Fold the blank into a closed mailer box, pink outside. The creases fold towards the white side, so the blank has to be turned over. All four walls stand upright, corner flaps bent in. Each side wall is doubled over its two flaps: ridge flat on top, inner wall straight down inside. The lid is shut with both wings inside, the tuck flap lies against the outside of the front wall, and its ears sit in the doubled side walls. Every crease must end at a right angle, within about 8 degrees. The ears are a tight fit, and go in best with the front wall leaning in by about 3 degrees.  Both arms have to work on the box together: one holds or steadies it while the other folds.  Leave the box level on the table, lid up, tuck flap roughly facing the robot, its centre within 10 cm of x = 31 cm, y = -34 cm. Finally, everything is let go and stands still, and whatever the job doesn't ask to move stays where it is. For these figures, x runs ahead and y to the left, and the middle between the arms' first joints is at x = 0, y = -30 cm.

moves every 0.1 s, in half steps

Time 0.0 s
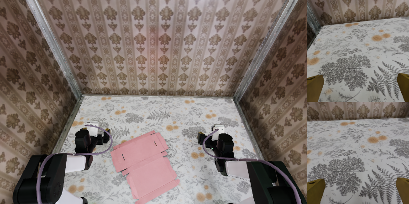C548 R578691369501542591600501498093 L423689374499539592600508498093

R470496492491494501460 L513496498491512501463
R441492486484488504460 L528494497485522503463
R441486486482488506465 L530488498485524503480
R434470491483488507486 L538468505489530505500
R433466492480488507493 L543462506486536505500
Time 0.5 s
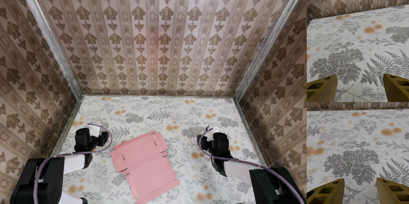C548 R568692365493552585600503507040 L427691372507549587599508487056

R440474492482490506500 L540468504489532505500
R436476487477490506500 L543470501486536505500
R436480482475490506500 L545476494482538506500
R443478486479492505500 L539474496485534503500
R438470486480490507500 L542468497485536503500
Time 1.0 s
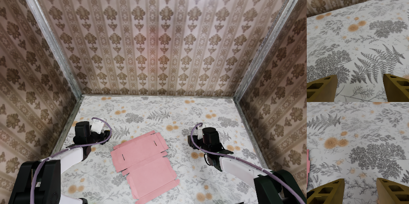C548 R554690363483563576598508516040 L433689372521558578595508469056

R433470482476490508500 L546470492484538504500
R439470484481490508500 L541470495486534505500
R431470483479488508500 L543472491485536503500
R429480477474488509500 L549480487481538504500
R434482481476488508500 L546484489482534503500
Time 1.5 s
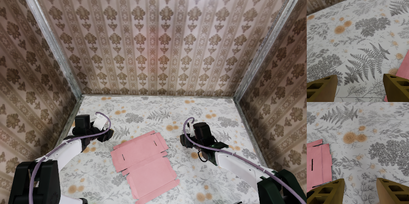C548 R541686360475570566597513523040 L439684372532566568588507452056

R429484480474486509500 L548488488480538502500
R427492474469486508500 L550496484472540503500
R434494476472488505500 L543498484477534502500
R427490474472486505500 L548494481477536502500
R425490471470484507500 L548494475474540501500
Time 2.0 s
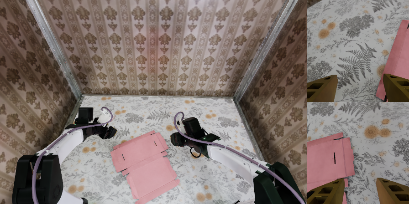C548 R528684357467578554594520529040 L445683371541574554577503437056

R435490475473486507500 L543494481476534500500
R429488473471486508500 L546492479476536500500
R426488469467486506500 L549494472471538501500
R433488472472486505500 L544496476474534499500
R432488470472486505500 L545494473473536500500
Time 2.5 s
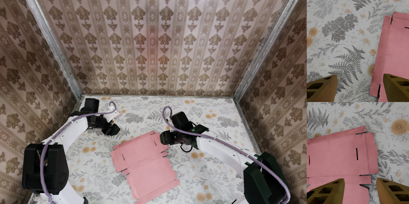C548 R515682355460582540590527534040 L451681371546580538566498425056

R439492467472486505500 L541496468473534500500
R436492470472486505500 L542494472473534500500
R452494475476490505500 L533496471479526498500
R461494474478492504500 L527496469480522497500
R466494477480492502500 L525496470480520497500
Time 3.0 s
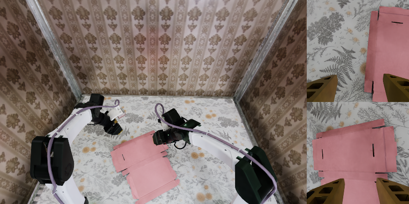C548 R505681352455585527587534537040 L455680369548585522554492416056

R465492479482492503500 L528494477482520496500
R466492480484492502500 L528494480482520496500
R470494479484492502500 L525496477484518494500
R473494483484494502500 L522496476484516494500
R474496481487494502500 L522496476484514494500
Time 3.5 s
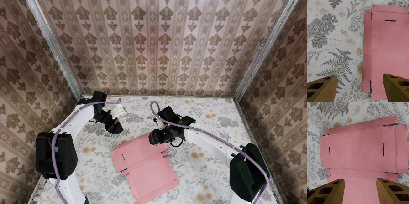C548 R500680350453586521585537538040 L457679369549586515548488413056

R474496481487494502500 L524494478485514496500
R477496482487494502500 L522494479486512495500
R481494487488496501500 L519496479486510495500
R486496488490498500500 L516496481488508494500
R491496487493498500500 L514498482488508494500
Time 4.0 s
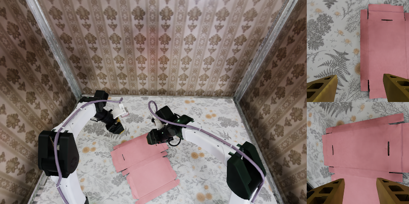C548 R498679349452586518584539538040 L458679369549587512545487412056

R492498489493498500500 L514496485491506494500
R492498489493498500500 L514496485491506494500
R493498490493498500500 L512496486491506494500
R491498491493498500500 L509498489494504495500
R494498495 L504500492
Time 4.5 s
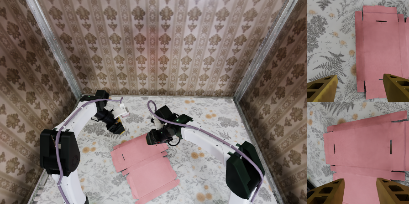C548 R497679348452586515584540538040 L460678367551586507542482411056

R498500497 L501500494
hold
hold
hold
hold
hold
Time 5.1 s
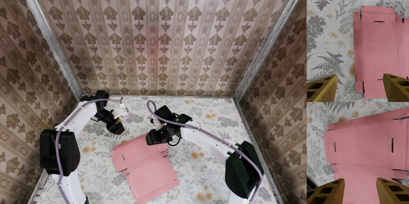C548 R497679348452587513583540538040 L460678367552585506542481411056

R478518494503500498460 L499522496504500502500
R456536483503498498460 L501540492506498505500
R446546480505498496482 L505550489509498506500
R439554484508500494500 L506544498517498507500
R444558494511504495500 L503532510527496507500
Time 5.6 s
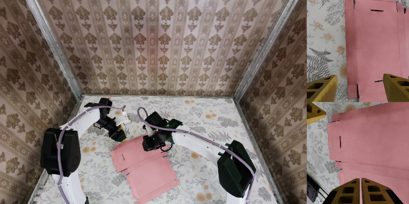C548 R489684341453588508582541540000 L462688361551586500540477412056

R450556499513506493500 L499522516529494506500
R446558500514508495500 L497524517530494508500
R448552503515508497500 L498524521530494508500
R450546506515508497500 L498524518529494509500
R464534511516508498500 L496510522525494507500
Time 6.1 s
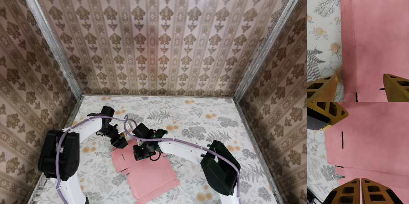C548 R478697335457590508584536541000 L463699358549587506540483410056

R478528521516508501500 L495506528524492505500
R487522529515508504500 L495504531521492505500
R494526529514506502500 L493510525518494504500
R500534524512506499500 L494512522515494504500
R505538521510506497500 L494514519514494505500
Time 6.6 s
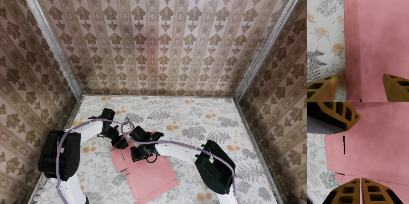C548 R474700336456589511583536542000 L463702359549587511541488410056

R508538519510506497500 L494516516511494505500
R511538515509506499500 L493518515511494505500
R511540515509506499500 L493520515509494506500
R511538515508504497500 L493522515506494505500
R509530516508504497500 L493518515506494505500
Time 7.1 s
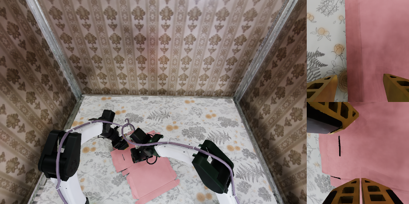C548 R474704336456589511583536541000 L463704360549586513541490409056

R509524516508504497500 L494516512506494505500
R511518515509504499500 L493514510505494506500
R509516516509504499500 L491514509505494506500
R511516515509504499500 L493512510505494506500
R511518515508504497500 L493512510504494505500
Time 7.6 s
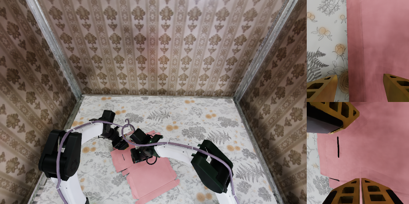C548 R475705337456589512584536541000 L463705361548586514542492409056

R511516512508504497500 L493510507504496505500
R505508511506504498500 L496508505
R503504508 L497506502
R501500504
hold
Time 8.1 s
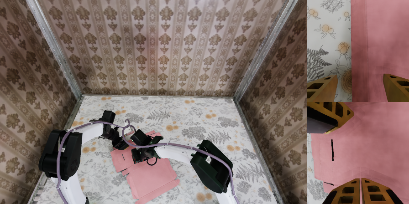C548 R475706338457589515585534541000 L462706362546587516543494410056

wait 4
R500506497
R500512497
R502514499
R500518500
R497518500
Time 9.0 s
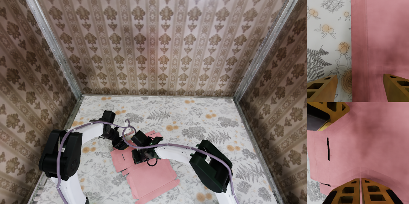C548 R476708338458589515585533541000 L462706362546587516543494410056

R496514501
R496514501
R497516502
R498516501
R498518501
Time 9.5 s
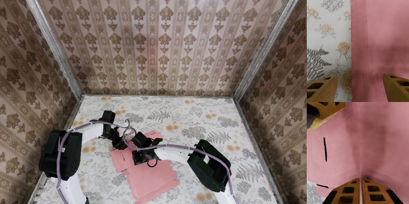C548 R476711338457589515585534541000 L462706362546587516543494410056

R497520500
R499520498
R500500500
R500500500500500500500
hold
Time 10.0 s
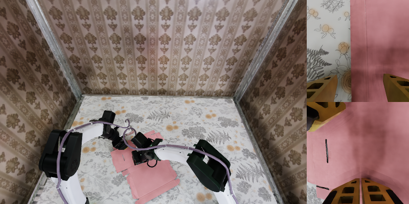C548 R475711338456588516584534542000 L462706362546587516543494410056

hold
L502506499
L502512499
L502512499
L501512502
L503512508
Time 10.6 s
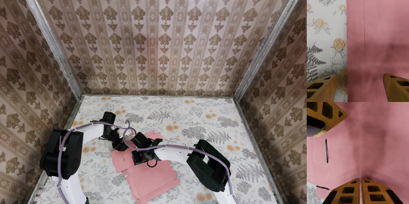C548 R475711338456588516584534542000 L462709360546588514543492410056

L503508510
L503510510
L503510510506500498500
L503508510506500498500
L503510510
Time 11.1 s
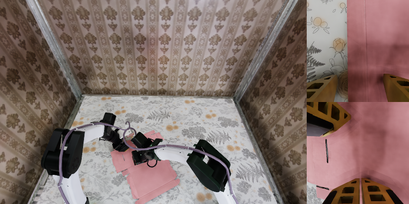C548 R475711338456588516584534542000 L462710361546587515543493410056

L500500500500500500500
L500500500
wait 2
R500506500
R500512500
R500518500
R500520500
R500518500
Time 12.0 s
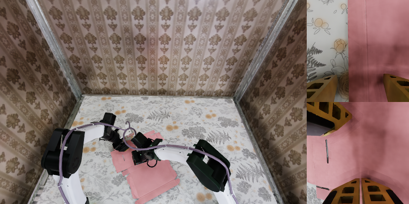C548 R475711338456588516584534542000 L462710361546587515543493410056

R502518499
R502518499
R502518499
R503518498
R503516498
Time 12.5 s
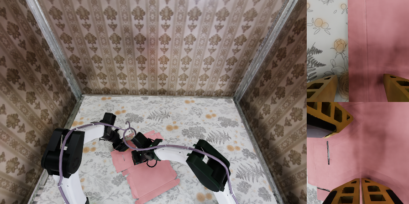C548 R474711339455588517584535542000 L462710361546587515543493410056

R505516496
R506516495
R506516495
R508522494
R507526493
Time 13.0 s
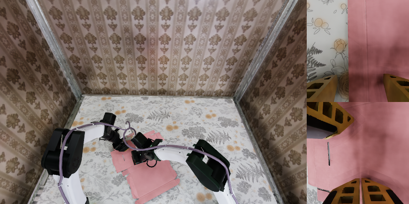C548 R474711339454587517584535542000 L462710361546587515543493410056

R507526493
R510526493496500495500
R511526492495500494500
R511526492495500494500
R513526491495500494500
R513526491495500494500
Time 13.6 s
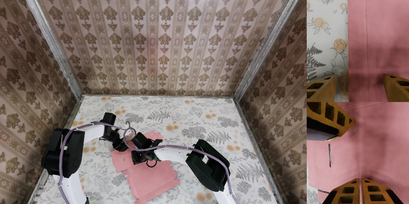C548 R474711339454587518583536542000 L462710361546587515543493410056

R513526491495500494500
R513526491494500492500
R513526491494500492500 L505502496502500499500
R513526491494500492500 L509504491504498499500
R513526491494500492500 L511504485
R513526491494500492500 L512506479
R513526491494500492500 L510506473
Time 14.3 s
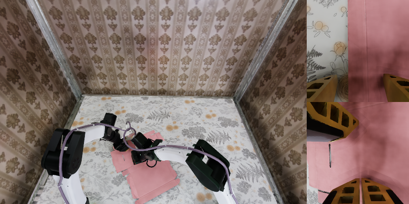C548 R473711340453587518583536542000 L463710361547587517544494410055

R513526491494500492500 L509504469
R513526491494500492500 L510504463
R513526491494500492500 L509504461
R513526491494500492500 L506504464
R513526491494500492500 L501504467
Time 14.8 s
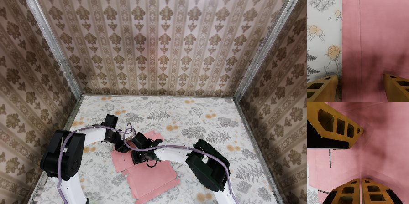C548 R473711340453587518583536542000 L465711360547586519543496410055

R513526491494500492500 L499504471
R513526491494500492500 L497504472
R513526491494500492500 L497504472494500502500
R513526491494500492500 L499504471494500502500
R512526489494500492500 L499504471494500502500
R513526491494500492500 L497504472494500502500
R513526491494500492500 L496504478494498502500
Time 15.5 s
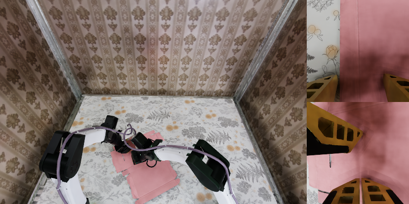C548 R473711340453587518583536542000 L465711359547586520544497410055

R513526491494500492500 L496502478491498501500
R513526491494500492500 L498496477491500501500
R513526491494500492500 L501488477493500500500
R513526491494500492500 L502488479493502500500
R516526491494500492500 L503488480494502499500
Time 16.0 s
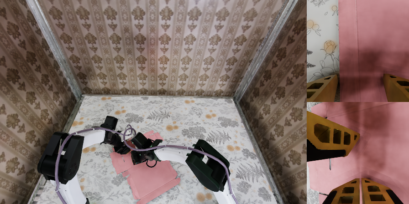C548 R473711339453586518583537543000 L464710358545587520545497411055

R516526491496500491500 L505488486495502496500
R516526491496500491500 L506488488495502496500
R516526491496500491500 L507490490495504496500
R517526493496502491500 L507490490496504495500
R517526493496502491500 L509490491496504495500
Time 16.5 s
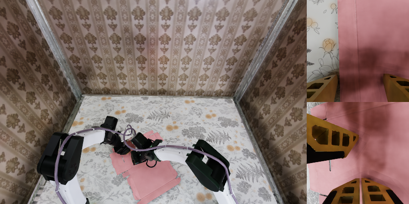C548 R473711339453586517583537543000 L464710357544588519545496411056

R517526493496502491500 L509490491496504495500
R517526493496500491500 L509490491496504495500
R517526493496502491500 L509490491496504495500
R517526493496502491500 L509486491496504495500
R517526493496500491500 L509482489496504495500
R517526493496502491500 L511478487496504495500
R517526493496502491500 L512474489496504495500
R517526493496502491500 L513476491498504494500
R518526494496502491500 L515478494500506493500
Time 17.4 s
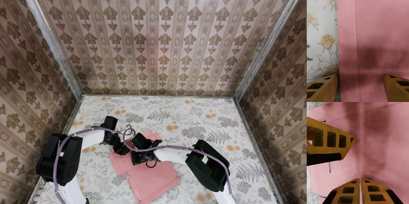C548 R473711339452586517582537543000 L463710356543588518547495412056

R519526496496502491500 L516478496501508494500
R519526496496502491500 L518480497503508493500
R519526496496502491500 L518480497503508493500
R519526496496502491500 L518480497503508493500
R519526496496502491500 L518480497503508493500
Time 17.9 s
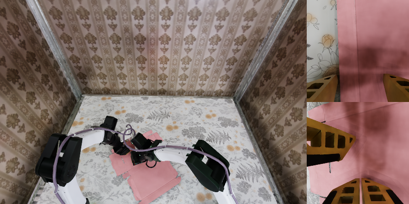C548 R473711339452586517582537543000 L463709356543588518548495412056

R519526496496502491500 L518482497503508493500
R519526496496502491500 L516482498503508493500
R519526496496502491500 L516484498503510493500
R519526496496502491500 L516484498503510493500
R519526496496502491500 L518478497491510487500
R519526496496502491500 L518470494480508482500
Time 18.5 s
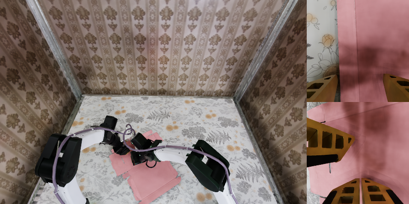C548 R473711339452586517582537543000 L463708355543589516548492412056

R519526496496502491500 L520466493470508475500
R519526496496502491500 L518470502465508471500
R519526496496502491500 L509480526482504478500
R519526496496502491500 L503488532494502485500
R519526496496502491500 L497492534506500491500
